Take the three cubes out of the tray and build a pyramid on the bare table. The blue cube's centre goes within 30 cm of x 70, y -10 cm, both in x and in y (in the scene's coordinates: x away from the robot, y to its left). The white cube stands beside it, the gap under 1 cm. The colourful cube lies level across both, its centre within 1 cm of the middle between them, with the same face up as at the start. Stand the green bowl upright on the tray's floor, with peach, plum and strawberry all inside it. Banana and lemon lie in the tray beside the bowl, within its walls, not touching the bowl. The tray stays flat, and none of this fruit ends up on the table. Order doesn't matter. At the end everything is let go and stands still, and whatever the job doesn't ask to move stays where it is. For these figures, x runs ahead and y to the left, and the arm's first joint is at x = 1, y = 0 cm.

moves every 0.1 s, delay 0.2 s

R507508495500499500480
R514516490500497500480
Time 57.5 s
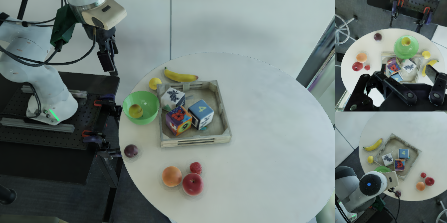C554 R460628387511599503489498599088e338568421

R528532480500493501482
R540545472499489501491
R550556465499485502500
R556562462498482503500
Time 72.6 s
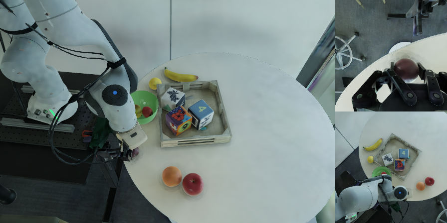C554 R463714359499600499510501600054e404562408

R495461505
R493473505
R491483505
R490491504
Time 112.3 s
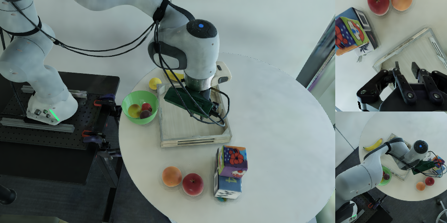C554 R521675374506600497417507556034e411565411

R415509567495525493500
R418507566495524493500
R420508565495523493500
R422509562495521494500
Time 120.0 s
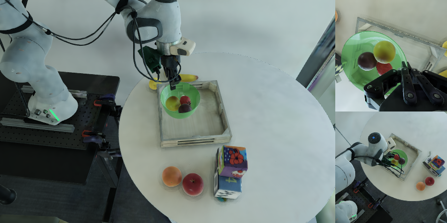C554 R507685414507598484462517591004e400560420

R556536487
R541531490
R525524494
R515519496
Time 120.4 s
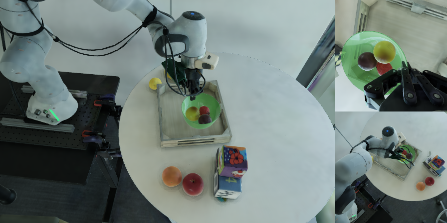C554 R526696410506599484462517591004e420569417

R510512497
R507506496
R507502496
R506502496
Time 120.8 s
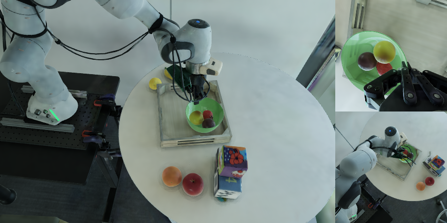C554 R529702410505599484461516591004e426573417

R506502496
R506502496
R505502497
R504501498
R503501499
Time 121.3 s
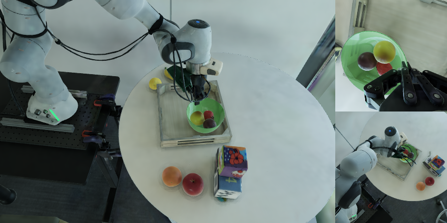C554 R530702409506598483460518590004e427573417

hold
hold
hold
hold
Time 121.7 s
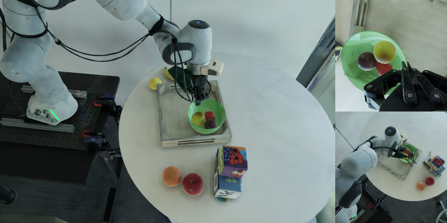C554 R531702408507598483461519590004e427573417

hold
R499499500500500500524
R499499500500500500524
R499499500500500500523
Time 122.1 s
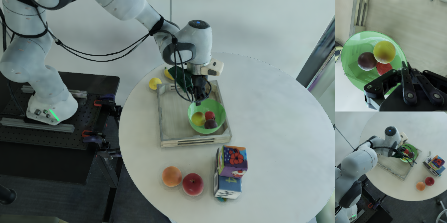C554 R531702408507598483461519590004e427573417

R498500500501500500514
R497490502501500500505
R496479504
R494461509501500500536
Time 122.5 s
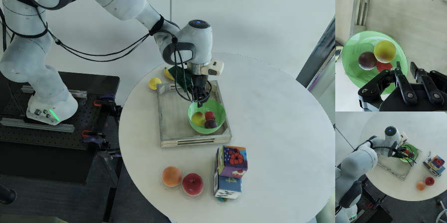C554 R531702408507598483461519590028e427573417

R491446513501500501536
R483449527501504502534
R477458539501509502526
R470484557501518502517
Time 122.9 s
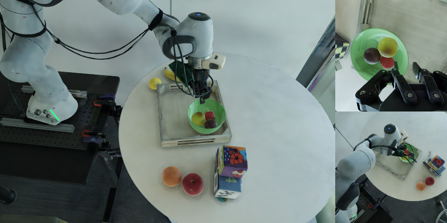C554 R533693409509598482462520590043e424571418

R464506570500526503508
R460524577500533503500
R459532577499538503500
R463535572498538503500
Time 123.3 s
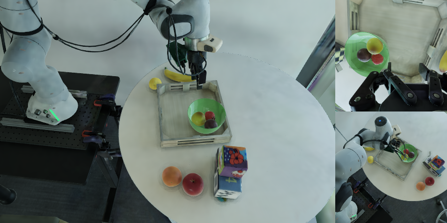C554 R528687425507598481479520596065e419568422

R466536568497537503500
R472534558497530503500
R477530550498525503500
R484525535498516503500
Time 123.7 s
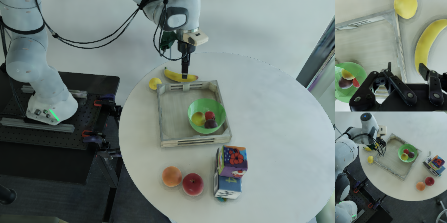C554 R518697448499598480515520597065e421570429

R488521523499511503500
R492514512499506503500
R495507506499504503500
R496503504500502503500
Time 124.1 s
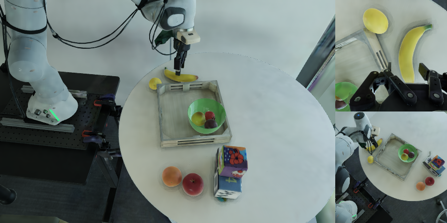C554 R514704459495598480530521593065e424573433

R496501503
R495501503
R495501503
R495501503
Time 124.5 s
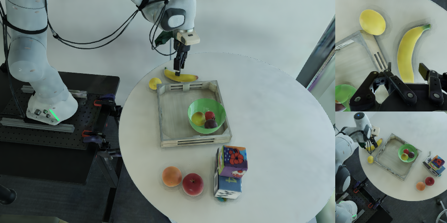C554 R514705459495598479532521592065e425574434

R496501504
R497501503
R498500502
hold
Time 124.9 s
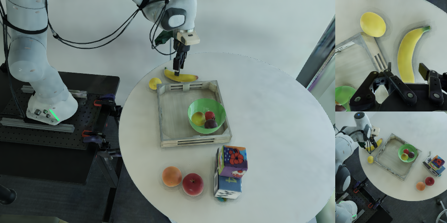C554 R513706460493598479533522592065e426574434

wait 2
R501509500500501500500
R502518500500503500500
R502526498
R503531497500503499500
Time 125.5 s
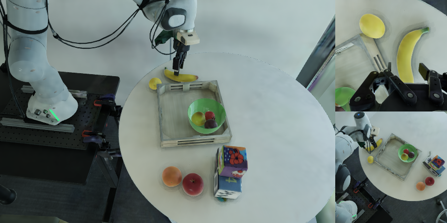C554 R512706460492598479533522592065e426574435

R504529497500502498500
R505525496500502497500
R506516497500502497460
R507508498500501496460
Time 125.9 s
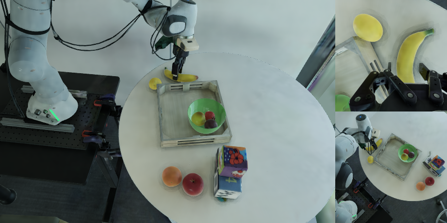C554 R511714460489597479533523591065e430577435

R507503499500501496460
R507501499500501496460
R506500499500501496460
R506501498500501496462
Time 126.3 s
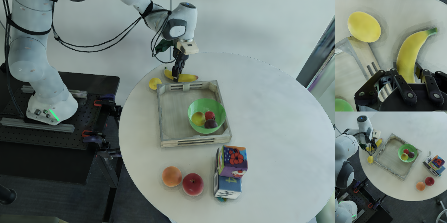C554 R511717459489597480534523591041e431579436

R504492498499501497464
R501484497499500498464
R499472498499500499464
R497460498
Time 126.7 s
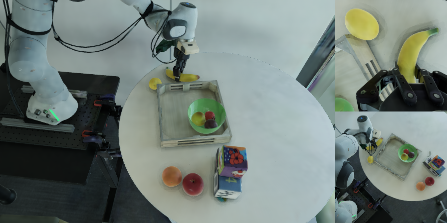C554 R513716459491598480535522591036e431578436

R495458497
R492461497
R491472497
R489483498
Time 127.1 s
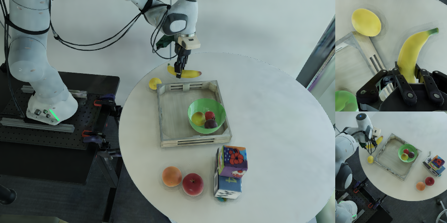C554 R514709459493598480536521591036e428576435

R489491498
R489494498
R489494498
R489494498
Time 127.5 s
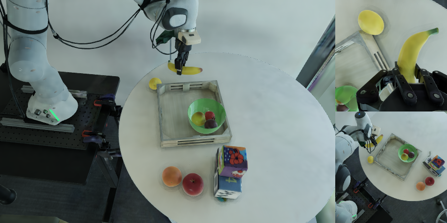C554 R515705459494598480537521591036e426574434

R490494499
R492494500
R495496500
R497498500
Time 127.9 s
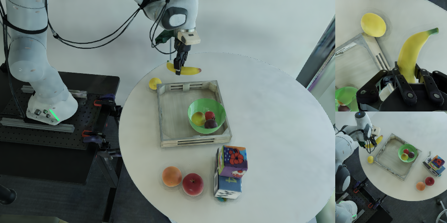C554 R513704459492597479536522590036e425574434

hold
hold
hold
R502501500
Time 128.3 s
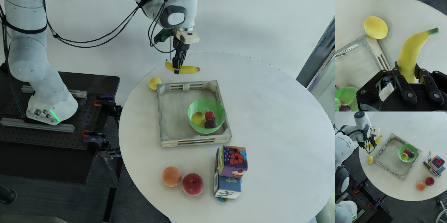C554 R512703459491597479535522591036e424573434

R502501501
R502501501
R502501501
R502501500
R502501500
R502501500
R502489497
R502478494
R498467474500511500490
R493458454500522500490
R489461439500534500490
R486469432499543499490
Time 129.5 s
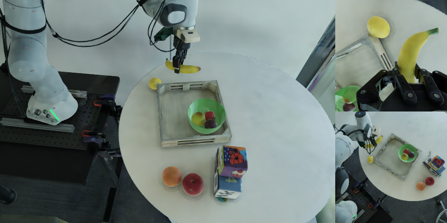C554 R512699456490598480539522589036e422571432

R482479434499547499490
R480487439498549500490
R480495440498550500490
R481501440498550500490
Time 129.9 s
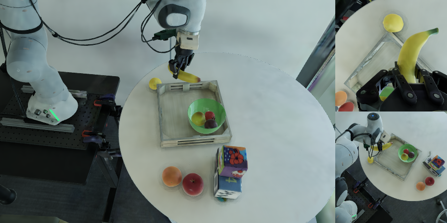C554 R510690436484598486571521567036e417567426

R485517441499546500490
R488532443499542501490
R493547460499529500490
R499560476498517499490
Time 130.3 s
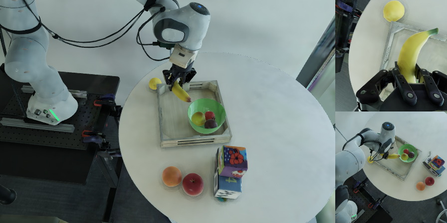C554 R506691418478598495594522528036e416566422

R501558492498509499490
R501551501498505499490
R500537504498504499490
R500526505498503499490
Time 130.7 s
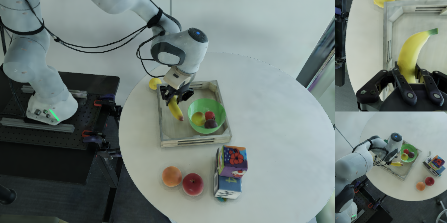C554 R503705409477597499597523511036e421569419

R501515504498503499490
R502509503498502498490
R502505502498502498490
R502504502499502498490
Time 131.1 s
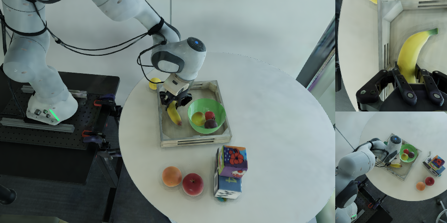C554 R502712410476597499597524510036e425572420

R502504502499502498490
R502503502
R501503501
R500502501
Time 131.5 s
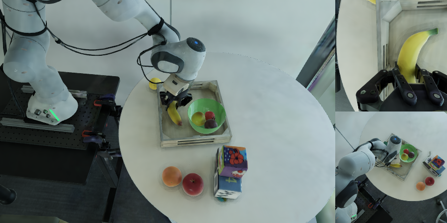C554 R503713410477597499597523510036e425572420

hold
R500500498
R501500497
R501500497
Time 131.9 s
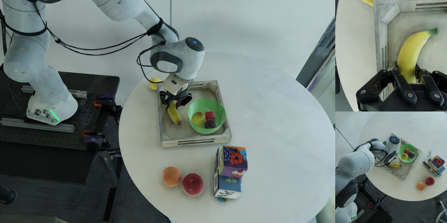C554 R503714411478598499597522508036e425572420

hold
hold
hold
hold
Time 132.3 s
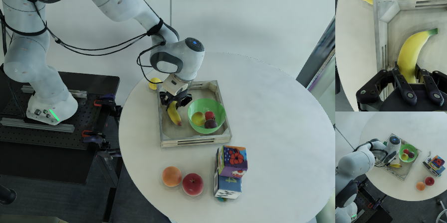C554 R503713410478598499597522508036e425572420

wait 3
R500500500500500501514
R500500500500500501510
R503487501500500501510
R505474502500500501505
R501456513500498500500
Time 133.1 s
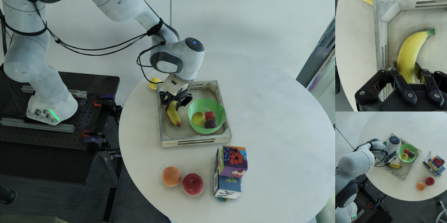C554 R503713411479598499597522508044e425572421

R496440523500496500500
R480443542501485496535
R466451556501475492535
R450472565503464489534
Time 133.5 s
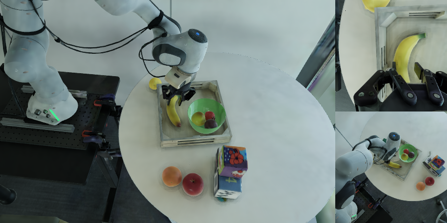C554 R506705414480598499597520511047e421570421

R441489568504458486524
R441504559505462487515
R445512549505467488507
R459515531503478492500
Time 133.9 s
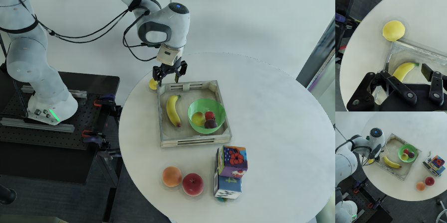C554 R498697435491600498590509542078e407563424

R471517518502487495500
R483510507501494498500
R491504502500497499500
R495500500
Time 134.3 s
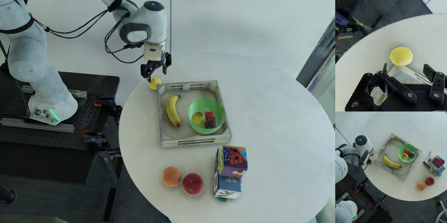C554 R487702446499600500580501560082e400560425

R497499500
R497499500
R497499500
R497499500
R497499499
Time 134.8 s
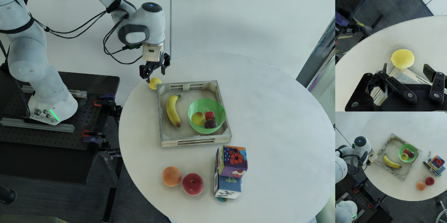C554 R486703447499600500579501561082e400560425

R498498498
R498497497
R499497497
R500498498
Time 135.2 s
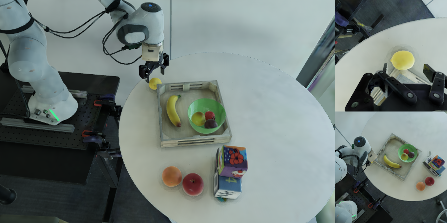C554 R485703447499600500578501562082e400560425

hold
hold
hold
hold
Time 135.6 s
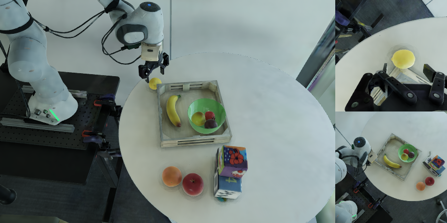C554 R485703446500600500578501562082e399560425

R499512501
R499523502
R499533502
R501540502
R502538502
R504534502
R505524502500501500460
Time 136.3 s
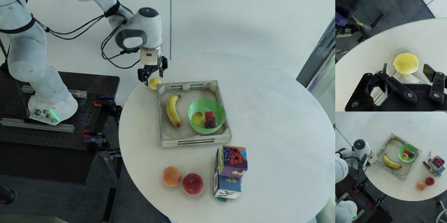C554 R483709447500600500578500563082e403561426

R505515502500501500460
R506509502500501500460
R506505502500501500460
R505506501500501500460
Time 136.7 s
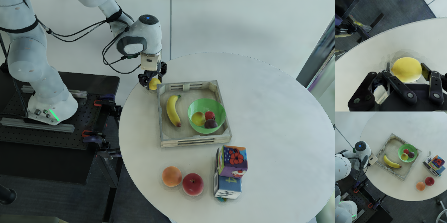C554 R483715447500600500577500563067e408563427

R505506501500501500460
R505494501500501500460
R505482501
R504465501
